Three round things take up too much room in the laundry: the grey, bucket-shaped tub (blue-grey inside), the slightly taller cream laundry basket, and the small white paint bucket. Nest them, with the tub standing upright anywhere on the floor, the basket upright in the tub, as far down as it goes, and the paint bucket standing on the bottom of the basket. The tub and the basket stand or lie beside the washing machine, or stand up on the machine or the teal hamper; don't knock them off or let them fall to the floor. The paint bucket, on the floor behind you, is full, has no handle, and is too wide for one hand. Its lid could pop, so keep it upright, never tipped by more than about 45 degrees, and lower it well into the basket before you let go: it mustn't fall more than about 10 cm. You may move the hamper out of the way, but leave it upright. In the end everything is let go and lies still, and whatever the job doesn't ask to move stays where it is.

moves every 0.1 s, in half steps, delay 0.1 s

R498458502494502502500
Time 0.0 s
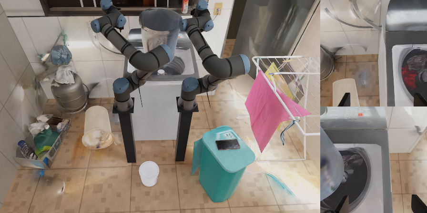C547 R566718651498590544600500504088 L414712645499587549600500501087

R494418502488504503500
R485382507480506506500
R477362508477506508500
R459358514473508508500
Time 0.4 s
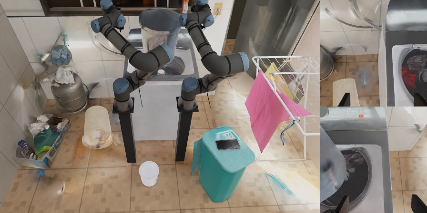C547 R565708651497592539600502503088 L414712645499587549600500501087

R445360519469508509500
R443390519473508508500
R443420517476506506500
R449446516482506506500
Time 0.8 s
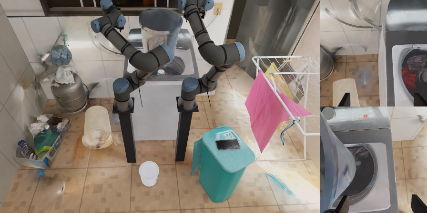C547 R559692653495596528600505499088 L414712645499587549600500501087

R453462514484504505500
R457472514486504505500
R461476511488504503500
R465482511490502503500
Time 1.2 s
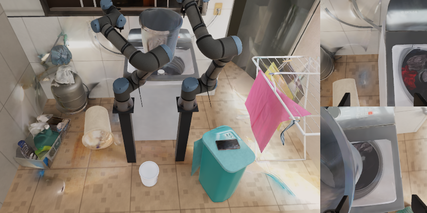C547 R554688655494597522600507497088 L414712645499587549600500501087

R467486509492502503500
R469492509492502503500
R471494509494502502500
R473498508494502502500
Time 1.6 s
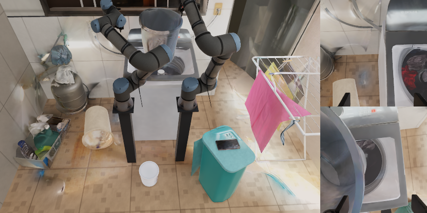C547 R550687656493598519600508496088 L414712645499587549600500501087

R475498508494502502500
R476498506
R478498506
R480500506496500500500
